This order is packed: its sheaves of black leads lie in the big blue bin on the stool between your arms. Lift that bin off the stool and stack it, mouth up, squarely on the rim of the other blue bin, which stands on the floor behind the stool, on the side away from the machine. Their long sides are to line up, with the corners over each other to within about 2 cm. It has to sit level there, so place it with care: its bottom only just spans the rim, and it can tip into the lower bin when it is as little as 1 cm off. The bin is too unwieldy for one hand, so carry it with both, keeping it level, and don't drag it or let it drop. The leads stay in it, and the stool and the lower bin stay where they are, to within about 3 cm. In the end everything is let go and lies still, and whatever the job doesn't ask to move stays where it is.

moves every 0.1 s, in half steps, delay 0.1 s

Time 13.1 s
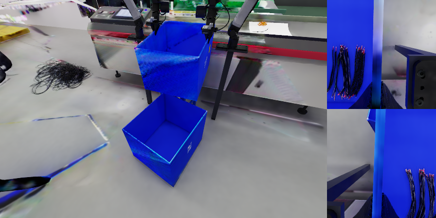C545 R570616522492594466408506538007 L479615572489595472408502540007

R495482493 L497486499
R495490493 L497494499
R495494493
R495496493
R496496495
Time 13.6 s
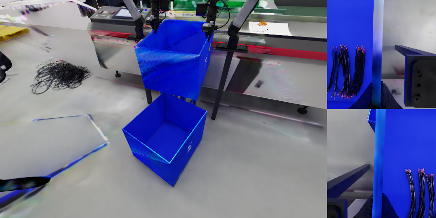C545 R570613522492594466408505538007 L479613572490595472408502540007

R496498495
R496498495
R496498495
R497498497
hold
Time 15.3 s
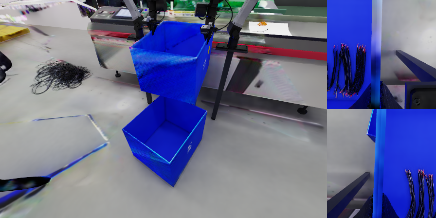C545 R565611507490593464408505539007 L474611559490595472409503542007

R468510440501504502493 L478514449499498503493
R466512434 L479514446500500504493
R464512430503504501493 L477514442
R461510423501506502493 L476512434498500507493
R457508418499506503493 L472508429497500508493
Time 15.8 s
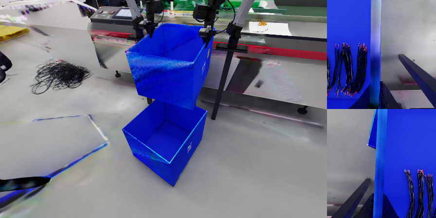C545 R561611494490593465409505541007 L471612548492596472410505544007

R457506418498506505493 L473504431495500510493
R453506413496506506493 L472504427495500510493
R453504407496506506493 L472502423494502511493
R452504409496506506493 L471502425494502511493
R450502406494508507493 L471500421494502511493
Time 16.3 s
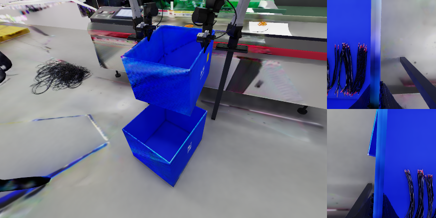C545 R556612480490594467410505543007 L468613537492596474412505547007

R451502401493508509493 L472498417492502512493
R451502403493506509493 L472498418491502510493
R452502399492508507493 L472498417489502511493
R448500396493508509493 L470498413489504511493
R451500397491508510493 L473496414490504513493
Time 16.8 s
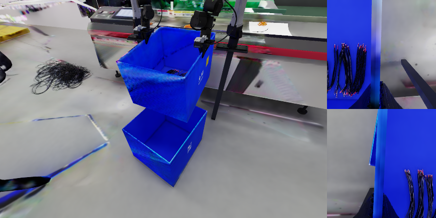C545 R551612466490595469412506547007 L465613526491597477413504550007

R452500394491508510493 L476496411487504511493
R451500390491508510493 L475496409487504511493
R450500393491508510493 L474496411487504511493
R451500392491508510493 L477496408487504511493
R453498392491508510493 L479496407487504511493
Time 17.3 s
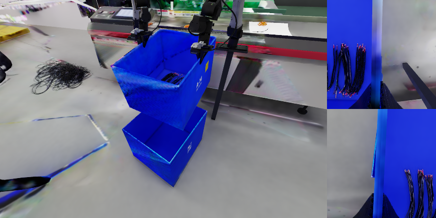C545 R545613450489595470414506551007 L462613513490597478416503554007

R455500395492508512493 L480496411487504511493
R454502393492508512493 L480498409487504511493
R454506393492508512493 L480500409487504511493
R454508398492508514493 L481500413487504511493
R454518398492508514493 L481510413487504511493
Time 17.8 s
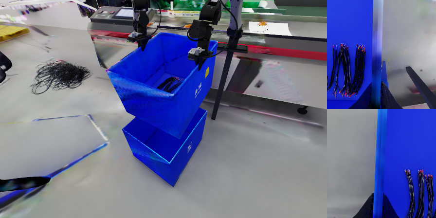C545 R541613433488595471416506554007 L461614501489597478418504557007

R454526398492508514493 L484518414488504513493
R456528410492508514493 L483518423488504513493
R459540417492506514493 L485532429487504511493
R461548423491506514493 L485542433485504512493
R464538435489504515493 L486534441485502512493
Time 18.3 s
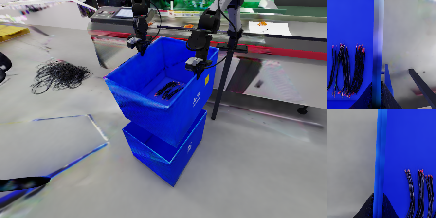C545 R538619421488595473419506558007 L461619492488597480420503560007

R467542442489504515493 L485538446484500513493
R466540447488502518493 L484538448484500513493
R464530447486502518493 L480528450482500515493
R463534450486502518493 L479532452481500516493
R463532454486502518493 L479534457482500515493
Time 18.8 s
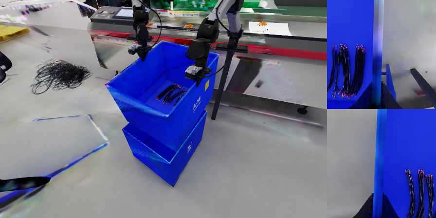C545 R538626418489596475419506559007 L461626489489598482420502561007

R463534454484502519493 L480536459482502514493
R461536455485502521493 L480542465484502513493
R457538457483504522493 L479544469484502515493
R457542457483504522493 L480548471486502514493
R456540459483504522493 L482548475488502513493
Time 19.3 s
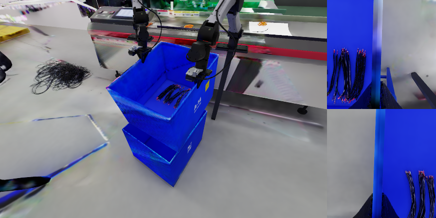C545 R539629418489596475419506558007 L461628487488597479420503560007

R457544461484504519493 L483550479489504511493
R458546463486504518493 L484554481491504510493
R458546465486504518493 L485554482491504510493
R459544467486506518493 L488552485493504509493
R460540468488506518493 L489548489493504509493
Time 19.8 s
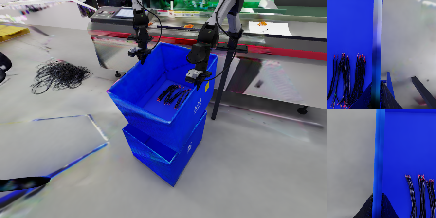C545 R539630417488596473418506558007 L460629486486596476420503559007

R461538470488506518493 L489546489494504507493
R461538472488506518493 L490546491494504507493
R461536472489506517493 L490546491494504507493
R462532474489504517493 L493540492496504506493
R465522475491504516493 L494530496498504505493
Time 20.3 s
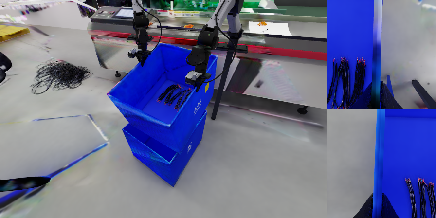C545 R538632416488595472418506557007 L459631485485596475420503559007

R465522475491504516493 L495532498
R465522475491504516493 L494532496498504505493
R465522475491504516493 L494532496498504505493
R465522477491504516493 L493530494498504505493
R465522477491504516493 L492532497498504505493
R465522477491504514493 L493530494498504505493
R465522475491504516493 L494530496498504505493
R465522475491504516493 L494532496498504505493
R465522477491504516493 L492530495498504505493
R500500500500500500493 L500500500500500500493
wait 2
R497502497
R497502497
R497496497 L500496500
R497490497 L500490500
R497480497 L500480500
R497468497 L500470500
R494458496497500503493 L500458500499500503493
R493446494496502506493 L499448498497500503493
R491436493493502509493 L497440497494502507493
R487428490489502511493 L494434496490502508493
R484422487486502514493 L493428494487502510493
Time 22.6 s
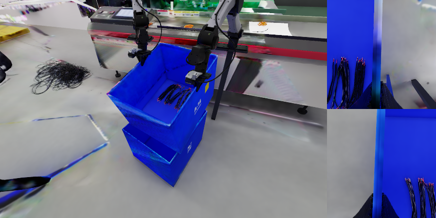C545 R538632416488595472418506558007 L459631485485596475419503559007

R482416486485504517493 L491424493484502513493
R478410483482504520493 L490420491480504514493
R477406481478504521493 L486418486477504518493
R473402476476504522493 L484418481473504519493
R469398469473504525493 L479416474469504521493
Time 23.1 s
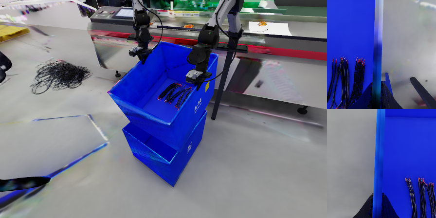C545 R539632418487596473419506558007 L461629487484596476420501560007

R465394464470504527493 L475414469468504521493
R464392463469504529493 L474414465466504522493
R463390461468504528493 L472416462466504522493
R462390459470504527493 L474416461466504522493
R463394461472504526493 L474420461469504519493
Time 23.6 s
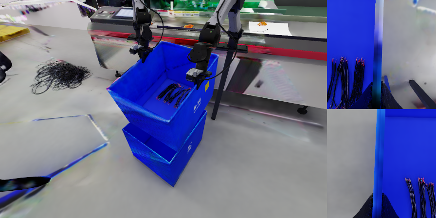C545 R538630418484594471419505559007 L461627488481594473420500560007

R466396462473504524493 L475422463471504518493
R469398465475502523493 L477424464471502518493
R469398465475502523493 L477424464472502515493
R469398465475502523493 L477424464472504515493
R469400465475502523493 L477428464472502515493
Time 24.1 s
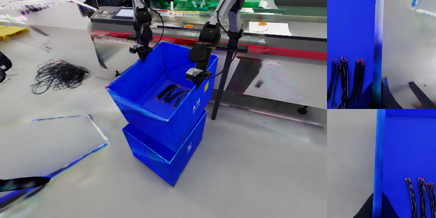C545 R537629417482594469419504559007 L460626488479594472420500560007

R472410468478502520493 L479436468475502514493
R477430475481502516493 L482454475481502512493
R482456481487502511493 L488476481488502507493
R487478488493502509493 L495494487494500502493
R492492495 L499504492
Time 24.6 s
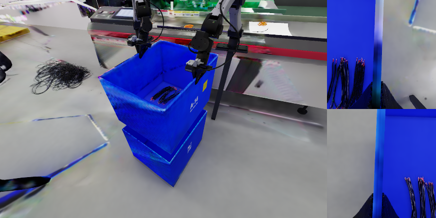C545 R535618413476589460419504559007 L458617484472588462420501560007

R495494498 L502506495
R495494498 L502506495
R495496498 L502506495
R495496498 L502506495
R495496498 L502506495
R495494498 L502506495
R495494498 L503506497
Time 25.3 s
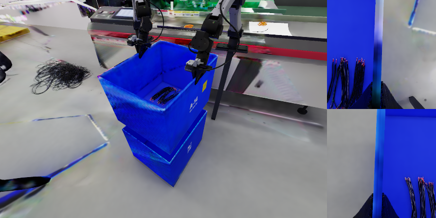C545 R534618413475588460419504559007 L458617484472588462420501560007

R495494498 L503506497
R495494498 L503506497
R496494500 L503506497
R497494499 L503506497
R497494499 L503506497
R497496499 L504504499
R496496501 L504504500
R496496501 L503502503
R496496501 L503502503
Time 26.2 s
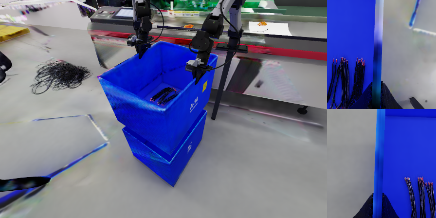C545 R535618412475588460419504559007 L458617483472588461420501560007

R496496501 L503502503
R496506501 L503512503
R494514502 L504520505
R494536502 L502544506
R493552503500502500493 L503562507
R490568502 L502578510
R486576503 L499584513500504500493
R483570505 L496570517
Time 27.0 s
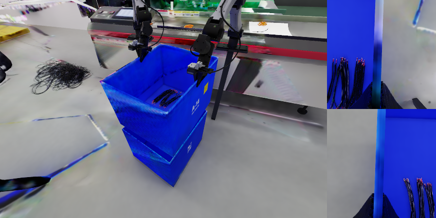C545 R537622412476588458419505558007 L459624482475588460419504559007

R477574507503504501493 L493566520503504503493
R474580510504504500493 L491562525504506505493
R473586513506504500493 L490564530507506506493
R474580515506506500493 L490554530507506506493
R475578514509504501493 L489548532508504505493
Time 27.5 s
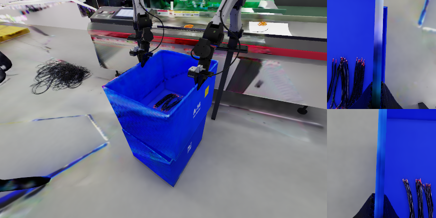C545 R538626411476586456418507557007 L460632481476587457419507559007

R476574516509504501493 L489544532508504505493
R476576516509504501493 L489546532508504505493
R475576518509504501493 L489546532508504505493
R475578518509504501493 L489546532508504505493
R475578518509504501493 L489546532508504505493
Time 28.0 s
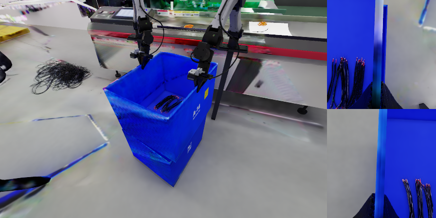C545 R537630411476586455418507557007 L460635481476587457420507559007

R477574518508504499493 L489542532508504505493
R477570518508504499493 L489538532508504505493
R477564518509504501493 L489534532508504505493
R479562519509504501493 L489530532508504505493
R478562520509504501493 L489530532508504505493
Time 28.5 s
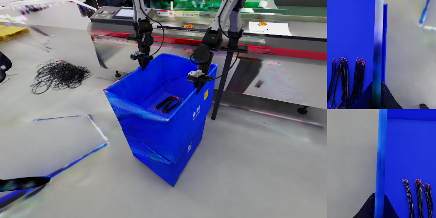C545 R537632411476586455419507558007 L460637481476587457420507559007

R478562520509504501493 L489530532508504505493
R482558515508504499493 L489528532508504505493
R489546515508502499493 L492520529507502506493
R495528510 L497510519504502505493
R501508504 L498500507
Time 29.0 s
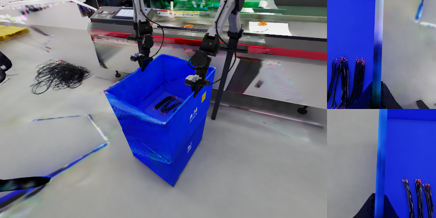C545 R534639413474587459420504559007 L458641484474588461421504561007

R506498500 L500496500
R506498498 L500496500
R506498500 L499496498
R506498500 L497496499
R506498500 L497496499
R504498500 L497496499
R504498500 L497496499
R504498500 L497496499
R504498500 L497496499
L497496499
L497496499
L497496499
L497496499
L497498499
R503500501 L497498497
R503502501500500500493 L496498495
R503506501 L496502495499498503493
R503510503 L496506495
R503516503 L496510495
R503520503 L496514495
R504524505 L495518498
R505526507 L496520500501498502493
